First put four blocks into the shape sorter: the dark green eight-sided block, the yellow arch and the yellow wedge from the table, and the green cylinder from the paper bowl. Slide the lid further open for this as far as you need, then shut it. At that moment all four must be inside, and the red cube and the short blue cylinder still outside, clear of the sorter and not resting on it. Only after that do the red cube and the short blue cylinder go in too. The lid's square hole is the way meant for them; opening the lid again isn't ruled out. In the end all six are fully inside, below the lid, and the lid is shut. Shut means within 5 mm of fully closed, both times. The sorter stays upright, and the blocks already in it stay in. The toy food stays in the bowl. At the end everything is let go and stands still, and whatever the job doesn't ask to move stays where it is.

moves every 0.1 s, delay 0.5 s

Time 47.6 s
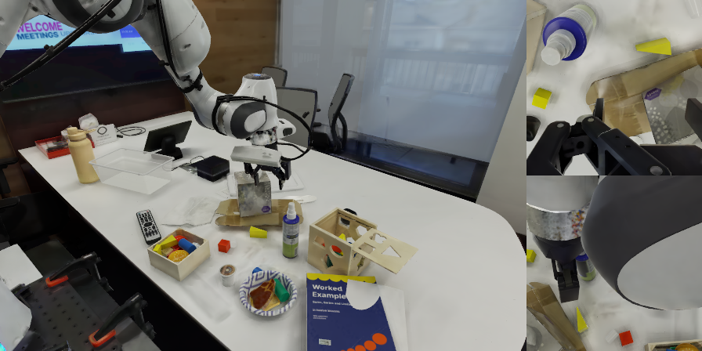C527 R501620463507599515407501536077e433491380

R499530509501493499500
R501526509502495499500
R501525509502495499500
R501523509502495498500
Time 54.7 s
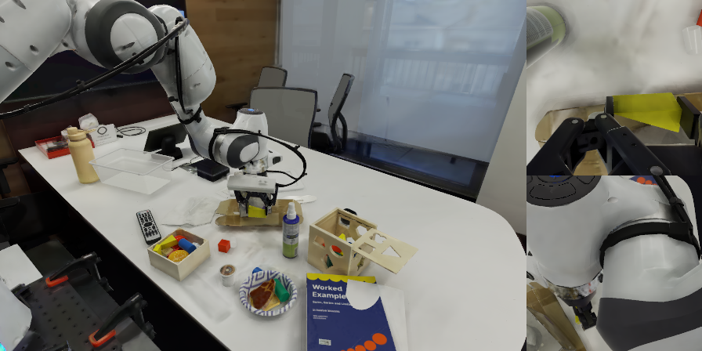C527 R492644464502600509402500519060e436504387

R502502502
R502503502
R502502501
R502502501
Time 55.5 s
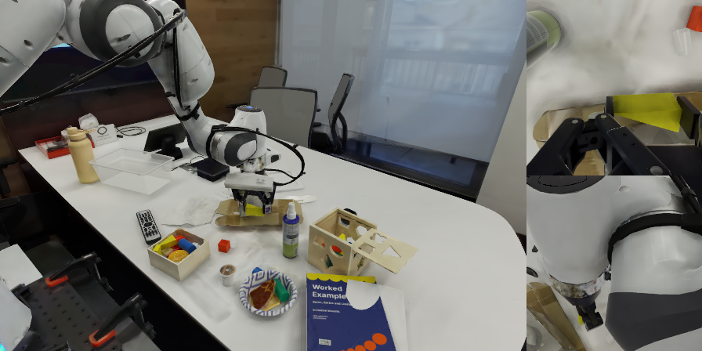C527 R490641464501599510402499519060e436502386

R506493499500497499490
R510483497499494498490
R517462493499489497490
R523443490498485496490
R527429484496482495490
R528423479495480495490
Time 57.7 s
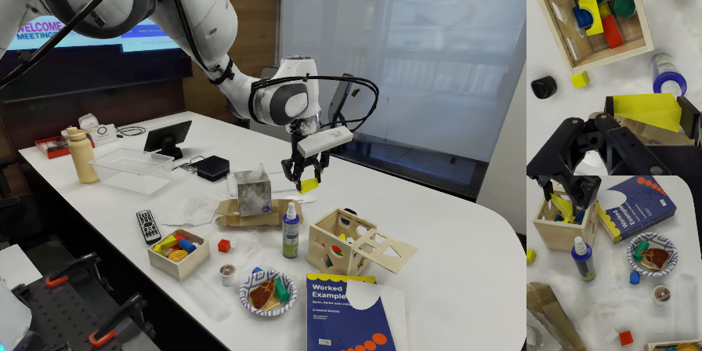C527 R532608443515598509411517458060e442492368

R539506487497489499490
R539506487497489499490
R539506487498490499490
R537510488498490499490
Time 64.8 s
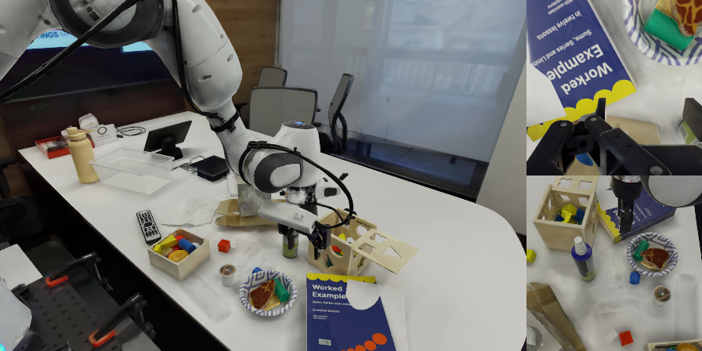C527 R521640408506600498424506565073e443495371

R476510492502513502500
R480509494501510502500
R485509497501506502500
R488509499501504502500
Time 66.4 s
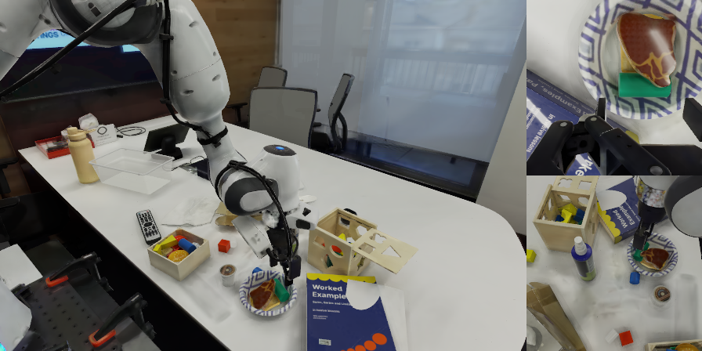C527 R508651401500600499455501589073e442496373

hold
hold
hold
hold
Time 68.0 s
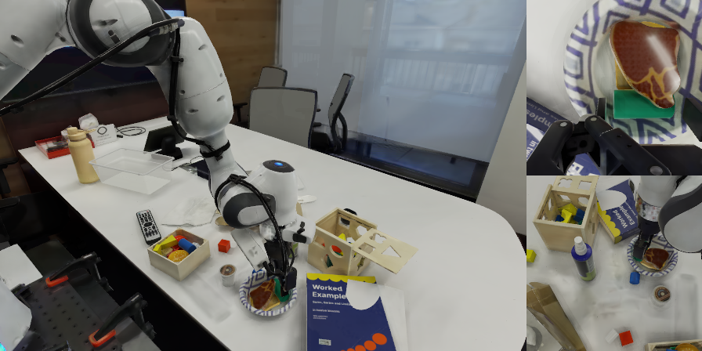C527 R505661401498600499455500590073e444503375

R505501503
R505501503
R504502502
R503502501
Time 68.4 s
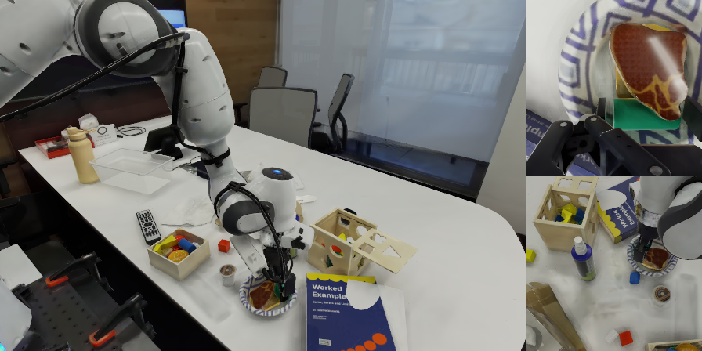C527 R505664401499600499455501590073e445506376

R502501500501500499460
R501501500500499499460
R500500500500499500460
R499500500500500500460
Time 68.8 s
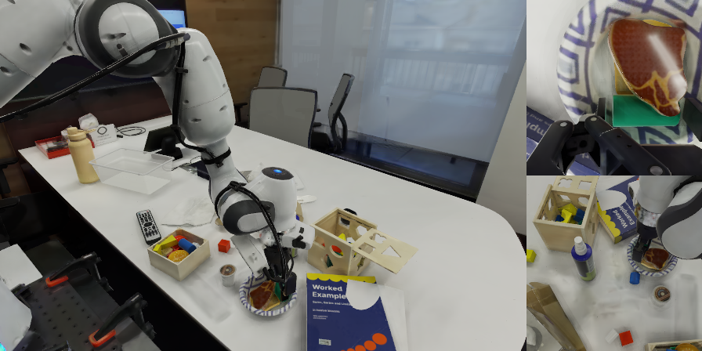C527 R506664402499600499456500590073e445506376

R499500500500500500460
R499500500500500500460
R499500500500500500460
hold
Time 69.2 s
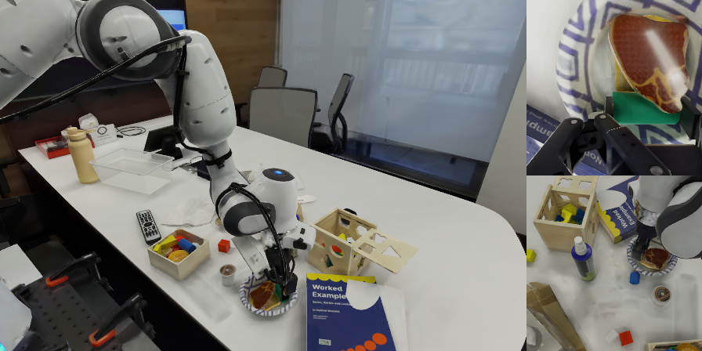C527 R507665402500600500456500590061e446507375

hold
hold
hold
R496495499
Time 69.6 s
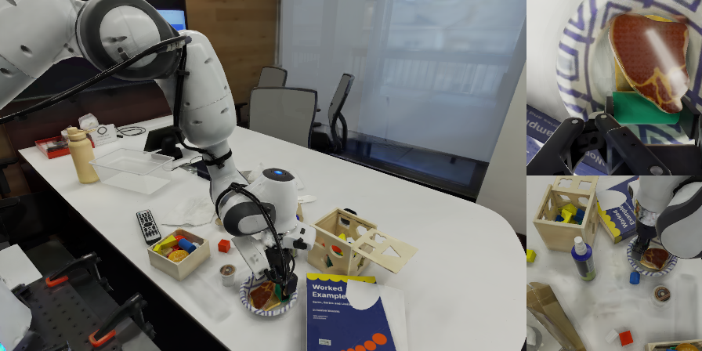C527 R507665402500600500455500590060e446507375

R494490497
R496482498
R498475499
R502466501
R504459501
R501450500
R497443497498500503490
R494447494497500503490
R491453491497500503490
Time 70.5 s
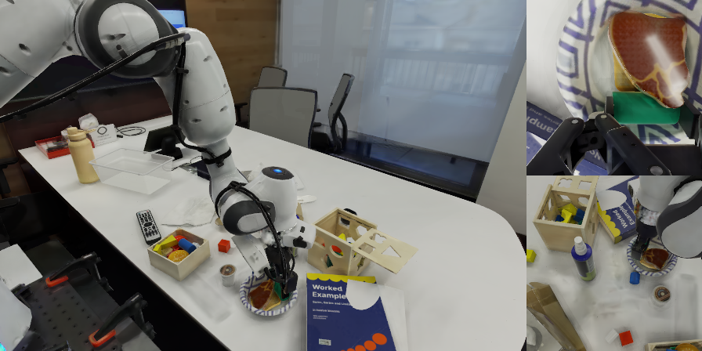C527 R507663403501600501455500590060e446505375

R489467490496500503490
R488480490496499502490
R489488491496499502490
R490491491496499502490
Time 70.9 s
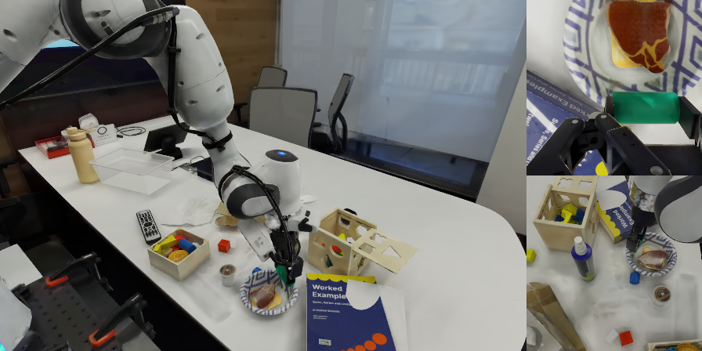C527 R511652405502600503456498590060e443499373

R492491492496499502490
R493491492496499502490
R494491494497500501490
R496492496
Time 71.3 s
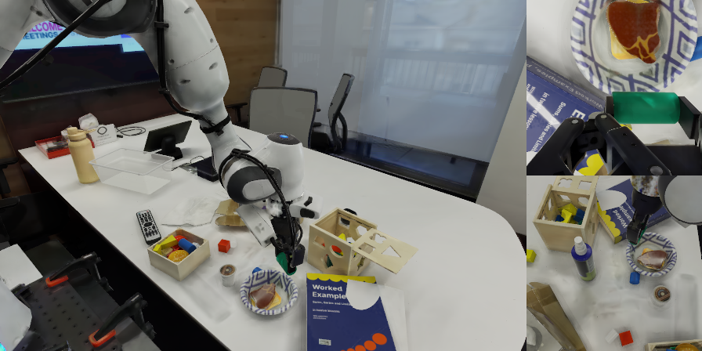C527 R510644405501600503456498590060e440493372

R497495498
R498498499
hold
R501502500
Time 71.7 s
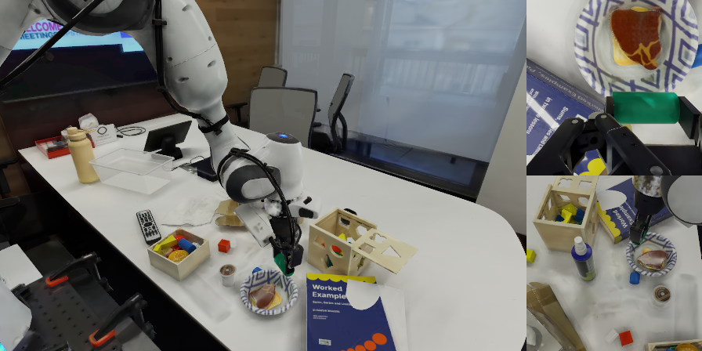C527 R509644404500600501455499589060e440492372

R501502500
R502502501
R502502501
R502502501
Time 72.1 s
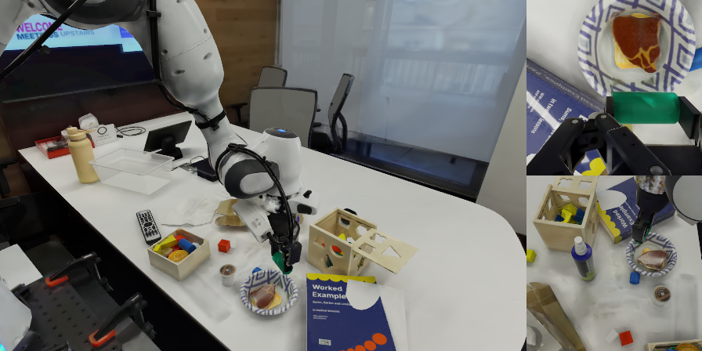C527 R508642403500600500455500589060e438490372

R502502501
R502502501
R502502501
R508496506501499499490
R515489510501497497490
R529478520502495495490
R540469528503493493490
R544468531504492493490
R542470530503492493490
R539475528503491494490
R527484520502493496490
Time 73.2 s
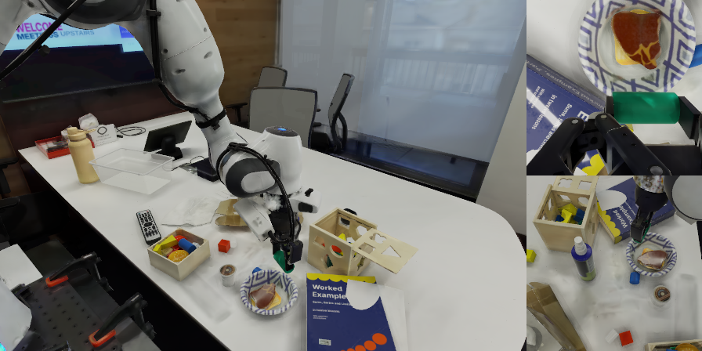C527 R510640404501600500455501589060e438490372

R528490521502493496490
R532494524502493496490
R538495528502492495490
R531498523502493496490
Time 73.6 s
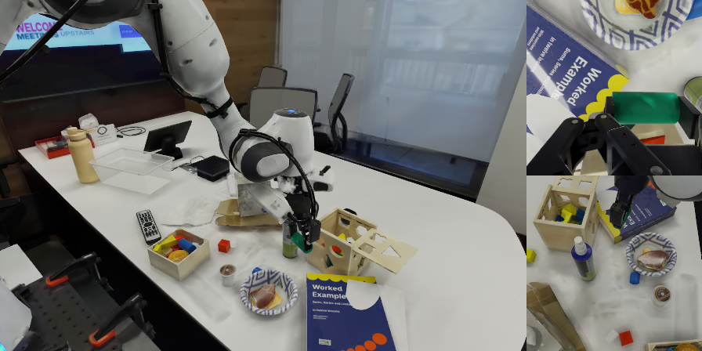C527 R523631412510599504450502586060e438490372

R534501525502493496490
R536503526502493496490
R542503530503492495490
R534504524502493496490
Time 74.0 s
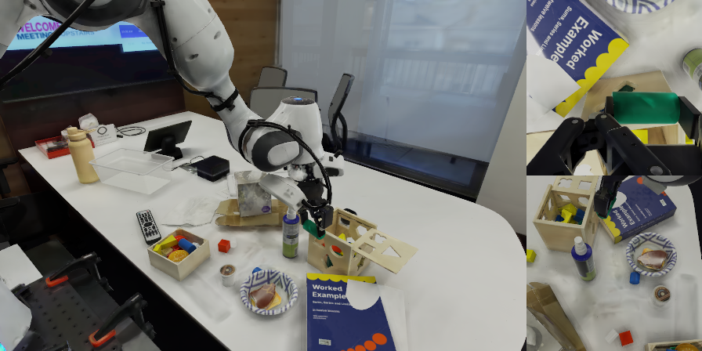C527 R532625419516599507445503583060e439492373

R536507524503493496490
R539508525503493496490
R544508528503492495490
R536508522503493496490
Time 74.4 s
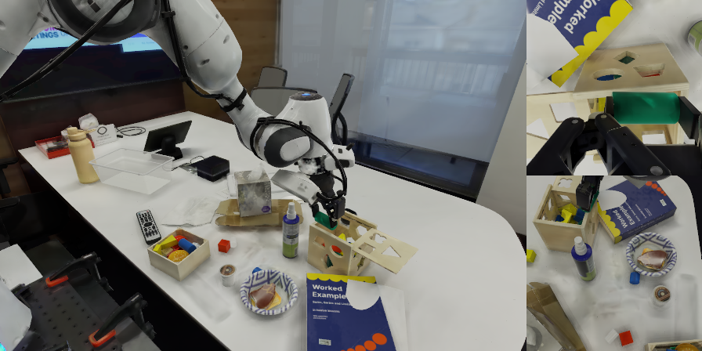C527 R540624424520598508442505581060e441496374

R533518520503494497490
R529526518503495497490
R526527516502495498490
R521529513502496498490
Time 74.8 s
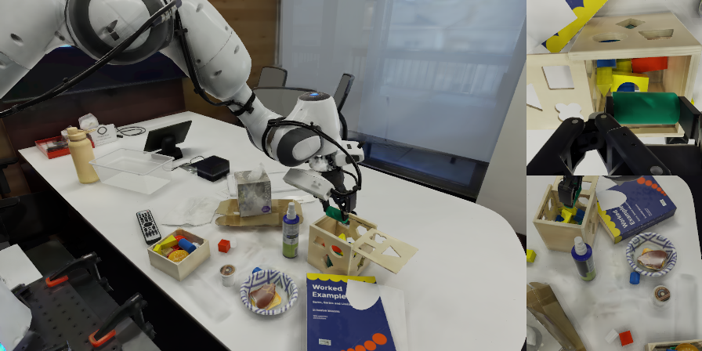C527 R551624432525596512437507577060e444505376

R517527510502497499490
R514524508502498500490
R512520507
R510516506
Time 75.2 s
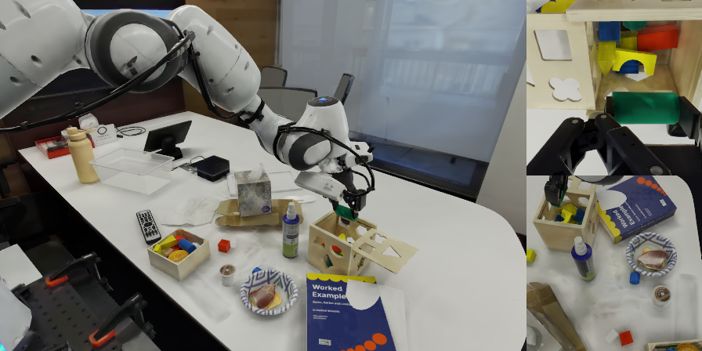C527 R558628437528595514435508575060e447514377

R508511504
R507510503
R506510503
R505511503
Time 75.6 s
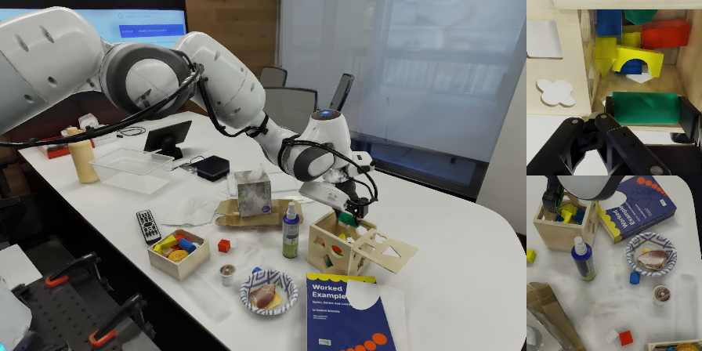C527 R560635439528595514434509575060e449523378

R505513503
R504511502
R504509502
R504506501
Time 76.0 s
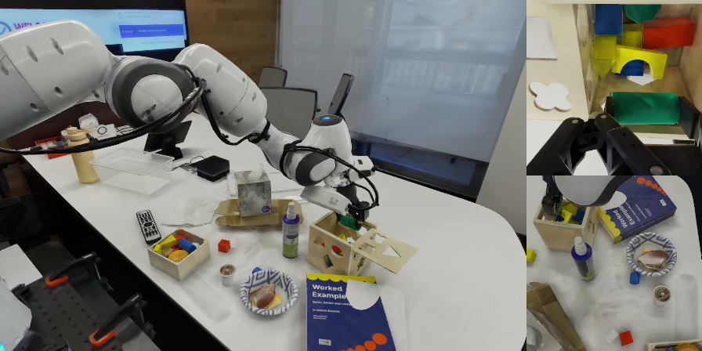C527 R561638439528595514434509575060e450528378

R504503501
R504503501
R504503501502499500514
R503503500501498500507
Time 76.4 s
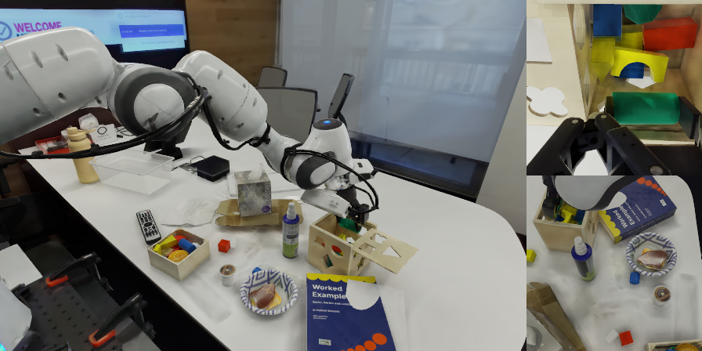C527 R561640440528595514434509574060e450530378

R502503500501498500507
hold
hold
hold
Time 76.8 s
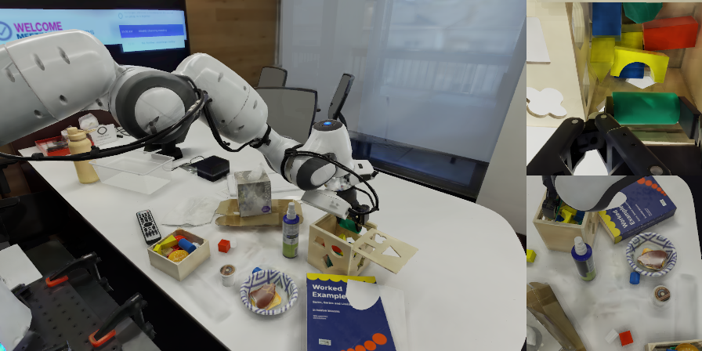C527 R562640440528595515434508574060e450531378

hold
hold
hold
hold
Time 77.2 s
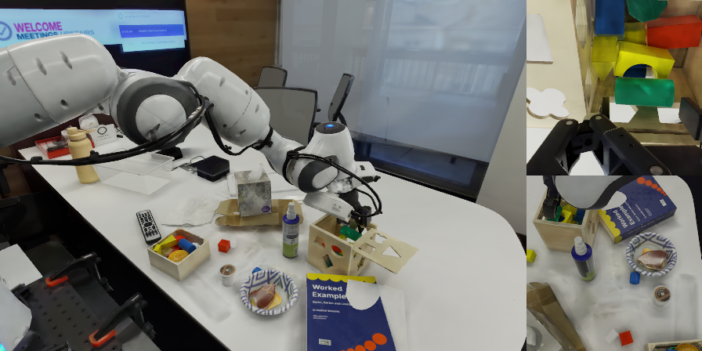C527 R563641440528595516433507574067e450533377

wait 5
R499489499
R499479499
R503462492499501500460
R505448484499501500460
R509457470498501499460
R512471458498501499460
R513488450497501499460
R508498459498500499463
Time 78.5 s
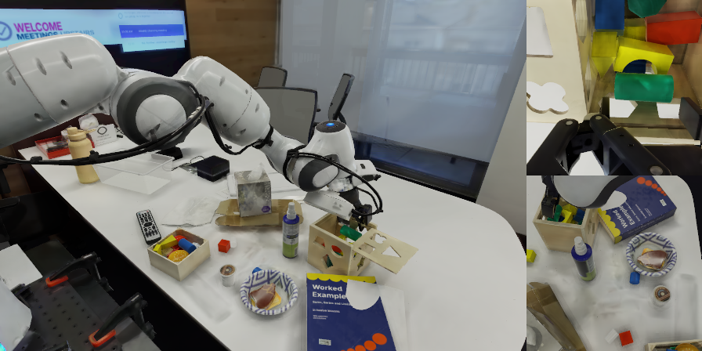C527 R564639440529594517433507573066e451531377

R510501462498500498473
R513500464499500497482
R517498461499500496491
R514497469500500496500
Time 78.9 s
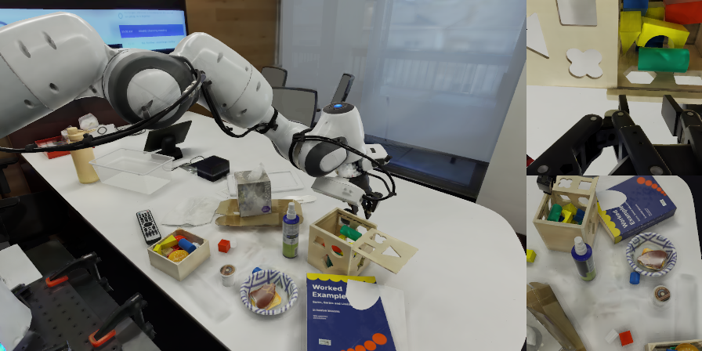C527 R570627433531594516433510574028e451524374

R516498467500501495500
R517498466500501495500
R520499462499500495500
R516499469499500496500
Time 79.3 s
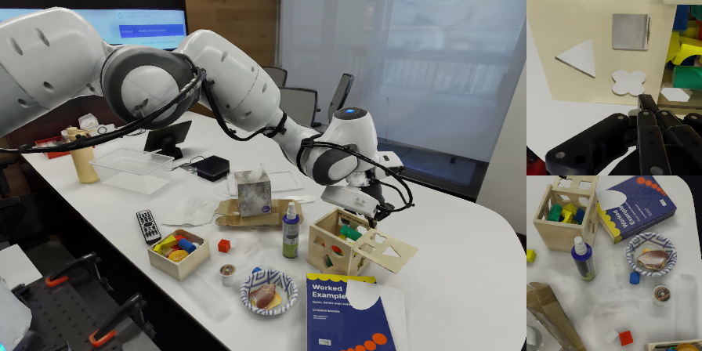C527 R574628421532594514434512574000e453523370

R518501468500500495500
R521503467500500494500
R524504464500500493500
R519504473500500494500
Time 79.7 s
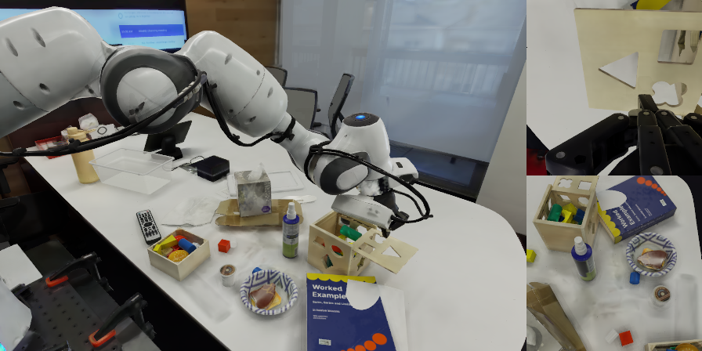C527 R579628411535593513435514574000e455523366

R519513476500500495500
R520522479501500495500
R517521486501500495500
R512529494501500496500
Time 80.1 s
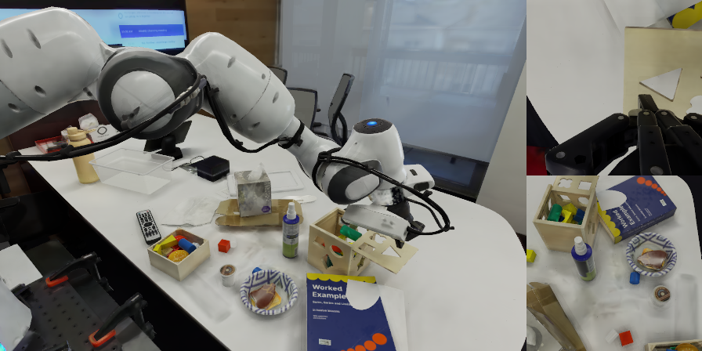C527 R584628400537592511435517574000e457524362

R507534503501500497500
R497526518501500501500
R488516528500500505500
R480506534499500508500
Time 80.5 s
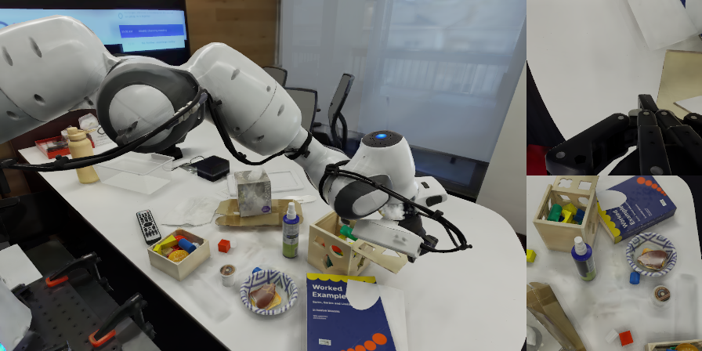C527 R586632392538592510436519574000e458527359

R475499538498501510500
R471497538498501511500
R469496536497502511500
R469496533497502511500
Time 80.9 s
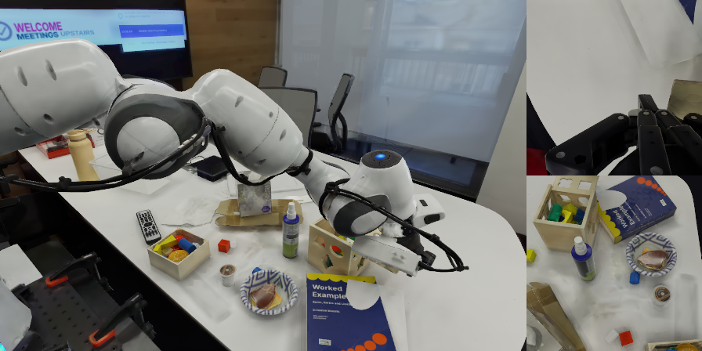C527 R586641392537592510435518574000e458534358

R470495531497502511500
R476495524497502508500
R482495517498502506500
R487496511498502503500
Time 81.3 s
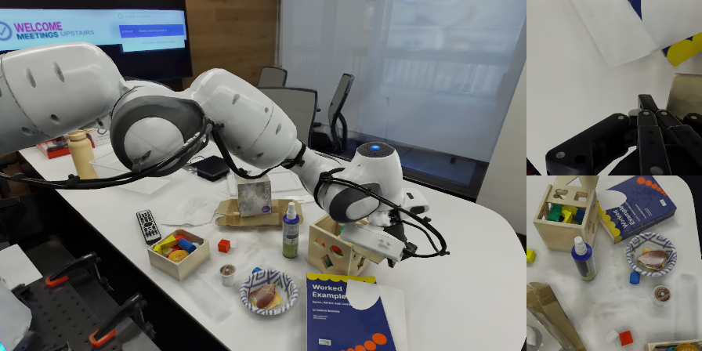C527 R577643405526596510432511572000e457535363

R490496508499503502500
R492496505499503501500
R493496503
R494496501
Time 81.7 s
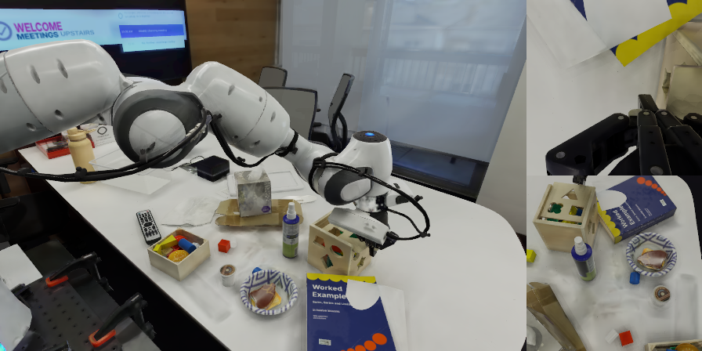C527 R570643413518598508431507572000e455535367

R495496500
R495496499
R495496499
R496497499
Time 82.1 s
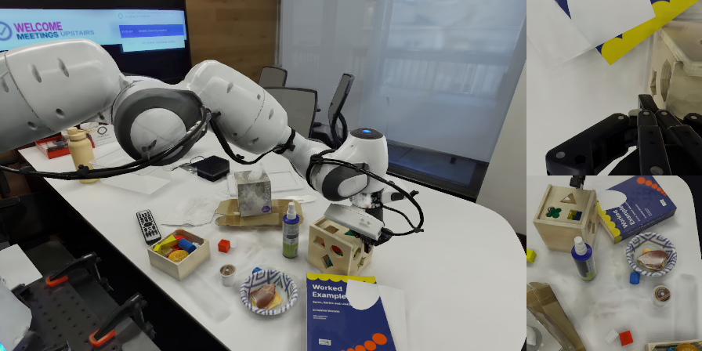C527 R568643416516598508431506572000e455534368

R497498499
R498500500
R498501500
R502492498
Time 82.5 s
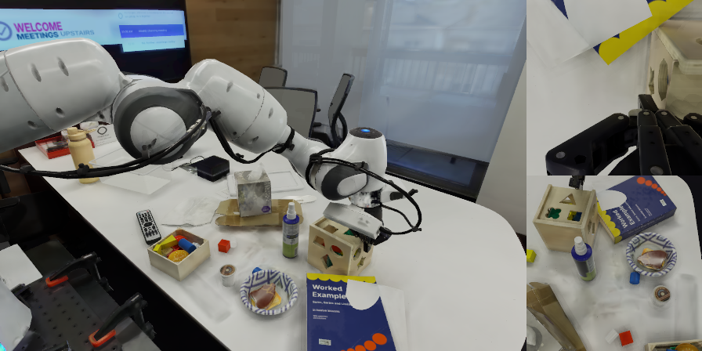C527 R567642416516598507432506573000e455534368

R505484495
R502467498
R499453501
R490455509
